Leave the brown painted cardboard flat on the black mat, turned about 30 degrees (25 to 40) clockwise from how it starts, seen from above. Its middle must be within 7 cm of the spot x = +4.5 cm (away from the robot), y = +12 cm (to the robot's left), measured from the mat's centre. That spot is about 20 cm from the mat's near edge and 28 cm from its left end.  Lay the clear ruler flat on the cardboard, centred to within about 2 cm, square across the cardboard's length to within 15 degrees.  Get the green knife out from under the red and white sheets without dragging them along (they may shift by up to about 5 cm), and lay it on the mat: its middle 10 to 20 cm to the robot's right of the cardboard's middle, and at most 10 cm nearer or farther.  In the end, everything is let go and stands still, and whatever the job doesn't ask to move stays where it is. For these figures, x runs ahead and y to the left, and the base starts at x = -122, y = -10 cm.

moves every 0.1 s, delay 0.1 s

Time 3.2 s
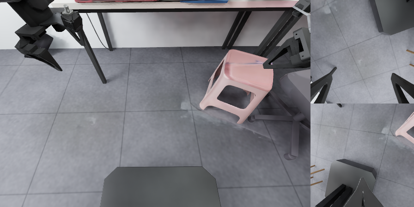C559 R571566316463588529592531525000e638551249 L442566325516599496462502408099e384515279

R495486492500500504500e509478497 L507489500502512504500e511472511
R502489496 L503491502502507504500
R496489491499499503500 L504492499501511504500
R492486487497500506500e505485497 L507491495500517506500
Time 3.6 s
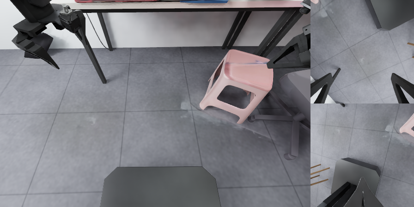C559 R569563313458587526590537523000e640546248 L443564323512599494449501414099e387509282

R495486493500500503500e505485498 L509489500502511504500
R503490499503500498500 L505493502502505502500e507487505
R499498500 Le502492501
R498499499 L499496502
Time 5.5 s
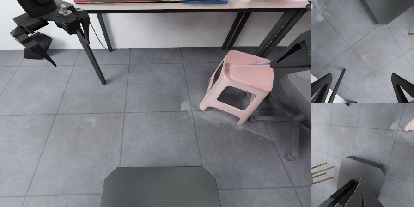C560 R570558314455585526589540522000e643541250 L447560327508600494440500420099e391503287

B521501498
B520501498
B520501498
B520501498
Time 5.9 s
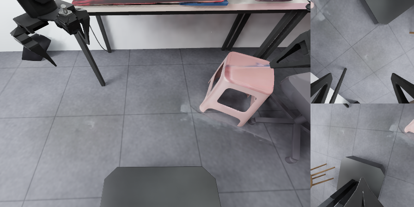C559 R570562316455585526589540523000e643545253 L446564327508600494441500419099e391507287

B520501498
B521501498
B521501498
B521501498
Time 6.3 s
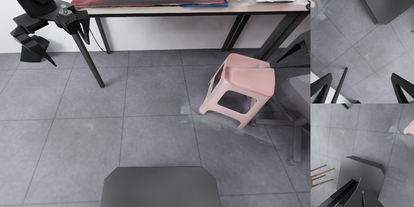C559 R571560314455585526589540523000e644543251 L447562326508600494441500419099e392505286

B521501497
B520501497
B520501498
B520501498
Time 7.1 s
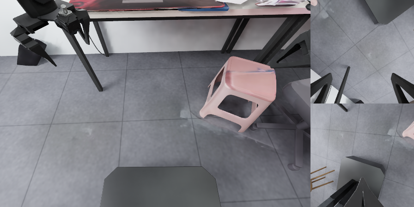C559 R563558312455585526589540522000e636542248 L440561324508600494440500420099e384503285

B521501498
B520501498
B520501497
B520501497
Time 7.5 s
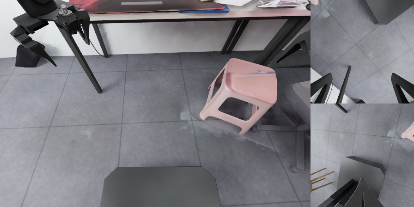C559 R570560313455585526589540523000e643543251 L446562325508600494441500419099e391505285

B520501498
B521501498
B521501498
B521501498
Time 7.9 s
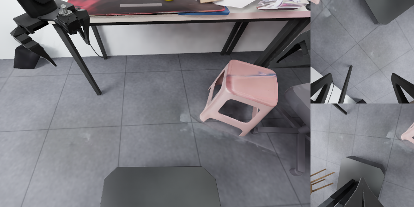C560 R569560309455585526589540522000e642543245 L446562322508600494440500420099e391505282

B521501497
B520501498
B520500498
B520500498
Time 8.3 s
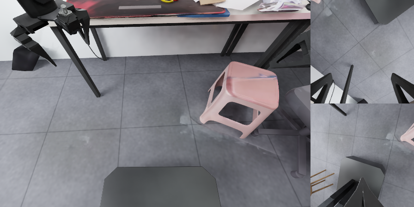C559 R570559313455585526589540523000e643542250 L447561325508600494441500419099e392503285

B520500497
B521500497
B521500498
B521500498
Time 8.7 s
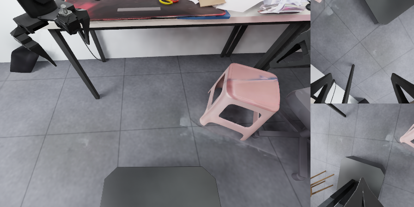C560 R569561311455585526589540523000e642544248 L446563323508600494441500419099e391506283

B521500498
B520500498
B520500498
B520500498
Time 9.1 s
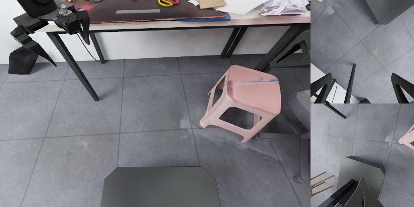C561 R571560310455585526589540522000e644543246 L448562323508600494440500420099e393505283

B520500498
B520499498
B521499497
B521499498
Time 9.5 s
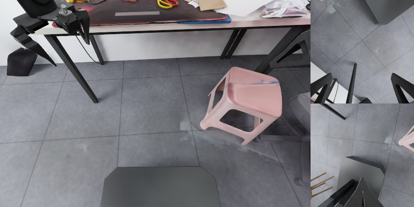C560 R570560312455585526589540523000e643543249 L447562324508600494441500420099e391505285

B521499498
B521499498
B520499498
B520499497
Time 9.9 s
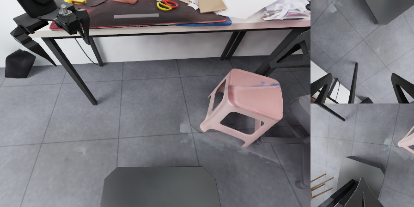C560 R571558313455585526589540523000e645542250 L448561325508600494441500419099e393503285

B520499497
B520499498
B521499498
B521500498
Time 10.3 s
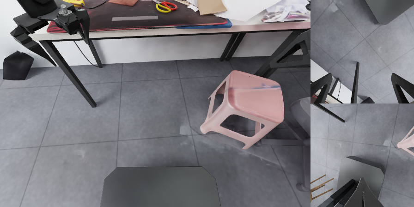C560 R569559313455585526589540523000e642542250 L445561325508600494441500419099e390504285

B521500498
B521500498
B521499498
B520499498
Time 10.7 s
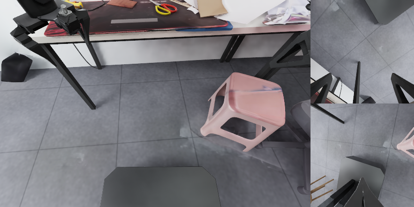C559 R568560314455585526589540522000e641543251 L445562327508600494440500420099e390505288

B520499498
B520499497
B520499497
B521499498
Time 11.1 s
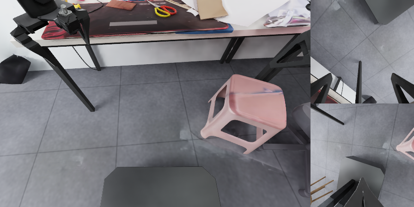C561 R570561315455585526589540522000e643544252 L447563328508600494440500420099e391506288

B521499498
B521499498
B521499498
B520499498
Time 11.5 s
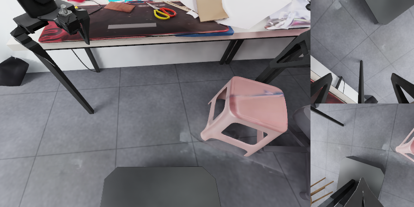C559 R570560313455585526589540522000e643543249 L447562326508600494440500420099e391505287

B520499498
B520499497
B520499498
B521499498
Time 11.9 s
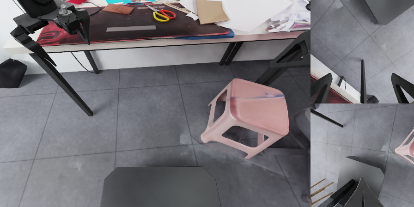C560 R570559311455585526589540523000e643542248 L447561323508600494441500419099e391504283

B521499498
B521499497
B521499497
B521499498
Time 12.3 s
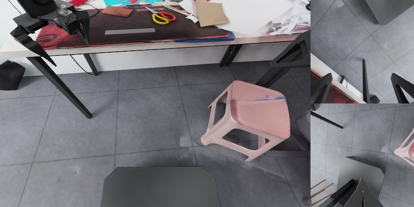C560 R570557310455585526589540522000e643540247 L447559323508600494440500420099e392501284

B520500498
B520500498
B520500498
B520499498
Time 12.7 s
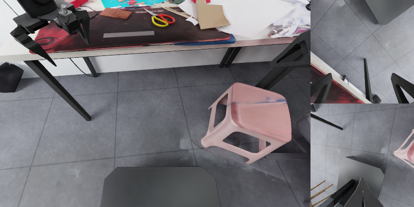C560 R569561312455585526589540522000e642544249 L446563325508600494440500420099e390506286

B521499498
B521499498
B521499498
B521499497
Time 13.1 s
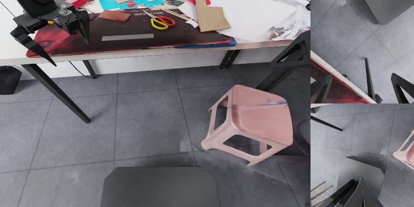C560 R569557315455585526589540523000e643540252 L446559328508600494441500420099e391502288

B521499497
B521499498
B520499498
B520499498
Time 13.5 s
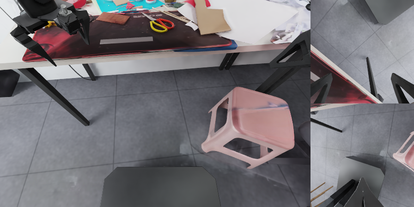C559 R566558314455585526589540523000e639542251 L442561326508600494441500419099e387503286

B520499498
B520499498
B521499498
B521499498
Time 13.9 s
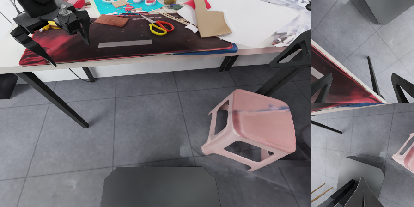C559 R568561311455585526589540522000e642544248 L445563324508600494440500420099e390505284

B521499497
B521499498
B521499498
B520499498
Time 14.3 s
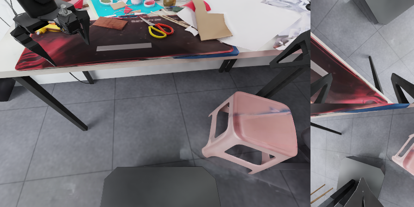C560 R571561311455585526589540523000e644545248 L447563322508600494441500419099e392506282

B520500498
B520500498
B520500498
B521499498
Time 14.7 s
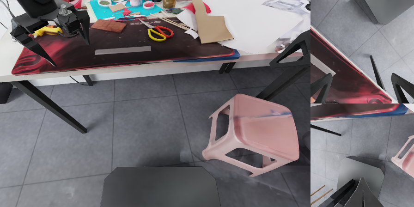C560 R569557315455585526589540522000e642540251 L446559327508600494440500420099e390502288

B521499497
B521499497
B521499498
B521499498
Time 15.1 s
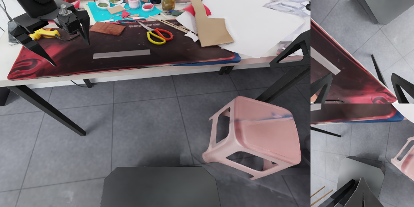C559 R569559310455585526589540522000e642543246 L446561322508600494440500420099e391504283

B521499498
B521499498
B520499498
B520499498
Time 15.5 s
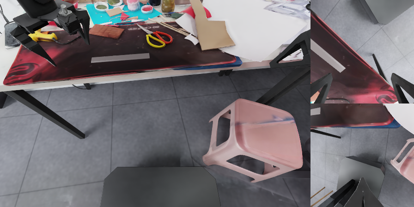C559 R571563315455585526589540522000e644547251 L448565328508600494440500420099e393508289

B520499498
B520499497
B521499498
B521499498
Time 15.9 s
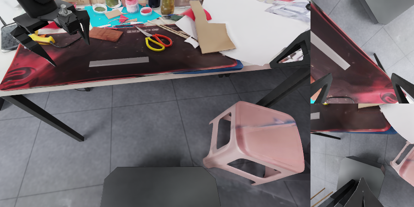C560 R570561312455585526589540522000e643544249 L447563324508600494440500420099e391505285

B521499498
B521499498
B521500498
B520500498
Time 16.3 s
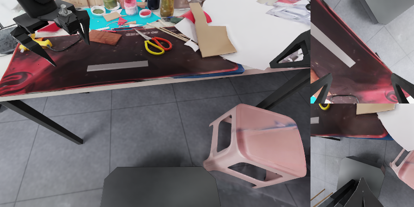C560 R574559313455585526589540523000e648542250 L451561325508600494441500419099e396504285

B520500497
B520499497
B520499498
B521499498
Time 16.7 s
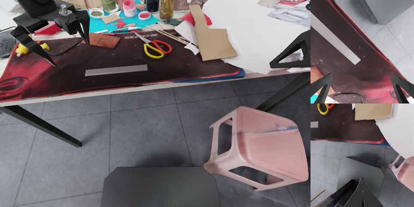C560 R571559313455585526589540522000e644543249 L448562325508600494440500420099e392504286

B521499498
B521499498
B521499498
B521499498
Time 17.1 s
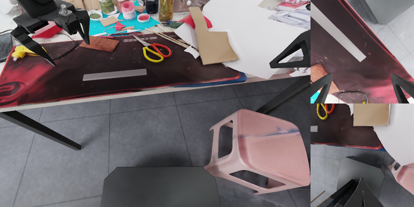C559 R570559311455585526589540522000e643543248 L447562324508600494440500420099e391504284

B520499498
B520499498
B520499498
B521499498
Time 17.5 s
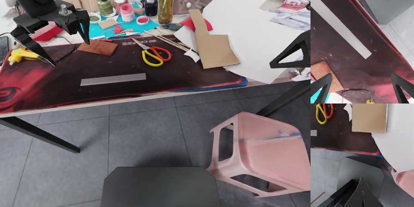C559 R572561311455585526589540523000e645544248 L449563323508600494441500419099e393505283

B521499497
B521499497
B521500497
B521500498
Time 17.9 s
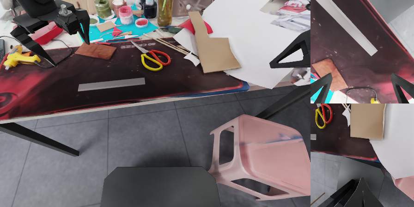C559 R568559315455585526589540523000e642542253 L445561327508600494441500419099e390504287

B520500498
B520499498
B520499498
B520499498
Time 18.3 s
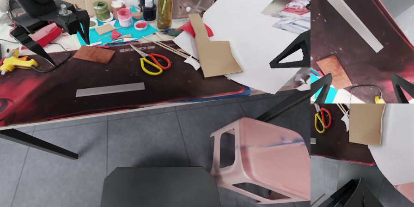C559 R570558313455585526589540522000e642542249 L447561327508600494440500420099e391503288

B521499498
B521499498
B521499498
B521499498
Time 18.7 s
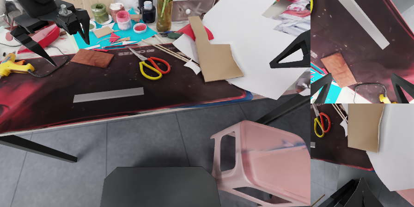C560 R571559312455585526589540523000e644543249 L448561324508600494441500420099e392504284

B521499497
B520499497
B520499498
B520499498
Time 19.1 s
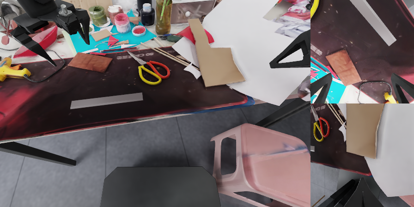C560 R568562313455585526589540523000e641545250 L444564326508600494441500420099e389506286

B520500498
B521500498
B516499498
B511499499
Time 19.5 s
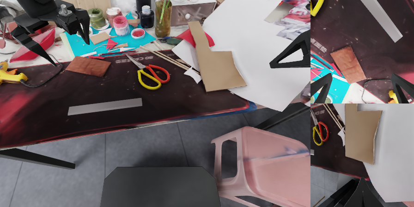C559 R568558315455585526589540523000e642541251 L445560326508600494441500419099e390503285

B506499499
hold
hold
hold
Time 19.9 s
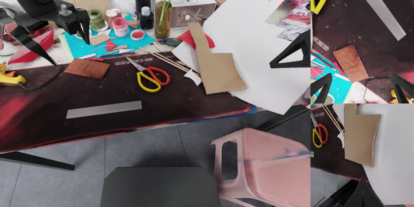C560 R571562309455585526589540522000e644546245 L448565321508600494440500420099e393508282

L505512507501492502491
L510524514501485503491
L510524507499491501500
L512529507499491502500e510506512
L511530514501485503500e512501512
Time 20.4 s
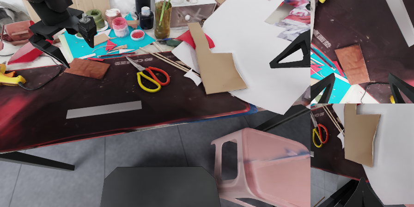C560 R571562309455585526589540522000e644546245 L450572327505600499457502410090e394511284

L509521507499491503500
L509520508500493503500
L507526510500490502500
L507530505498491502500e512507512
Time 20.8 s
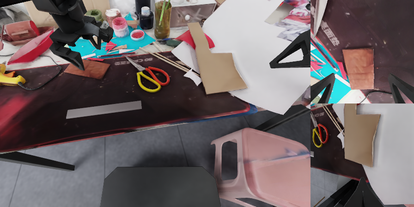C560 R571562309455585526589540522000e644546245 L453579332502600502472502404090e397511287

L506528500497496501500e509506509
L500520499
L502515501
L503514499499499500500
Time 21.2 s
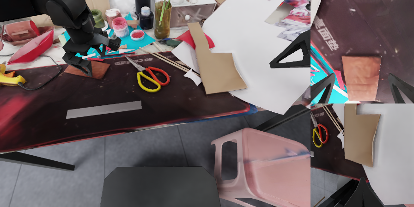C560 R571562309455585526589540522000e644546245 L454586332500600501476501403090e399513289

L504514497
L504513498
L504514497
L504515497
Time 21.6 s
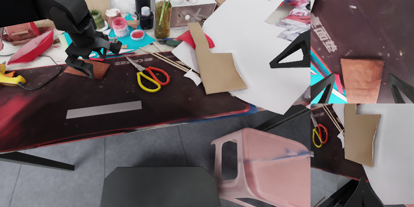C560 R571562309455585526589540522000e644546245 L454589332500600501476501403090e399515290

L503514498
L503513498
L503510498
L503508498
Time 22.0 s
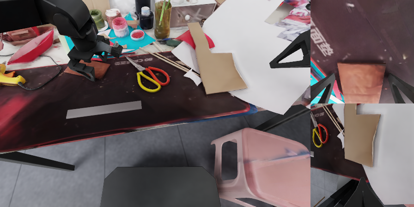C560 R571562309455585526589540522000e644546245 L454591332500600501476501403090e399517290

L503508498
L503508497
L503508497
L503507497
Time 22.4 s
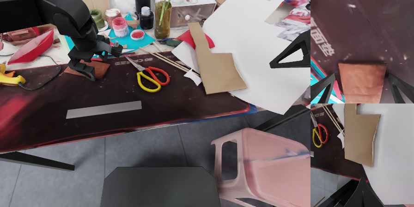C560 R571562309455585526589540522000e644546245 L454591332501600501476501403090e399517290

L503507497
L503507497
L503507497
L503507497
L503507497
L503507497
L503507497
L503506497
L503504497
L503504497498501500469
L503504497498501500469
L501504498499500500481
